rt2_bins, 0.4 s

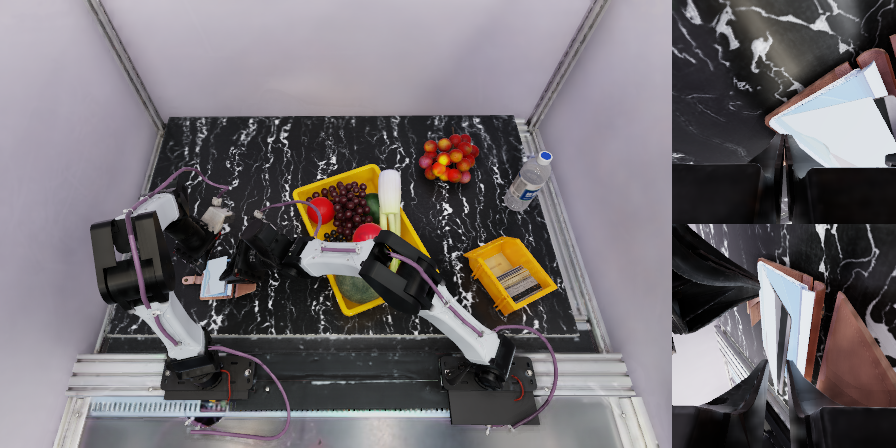R 221 289 38, 17 79 -59, 3 -60 -80, 13. L 256 363 15, 1 -18 -98, -55 -82 15, 0. Camera -172 14 963, 50 1 -86, 0 -100 -1

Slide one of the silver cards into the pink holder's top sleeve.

0 129 127 128 128 128 128 122 128 128 128 128 128 128 255
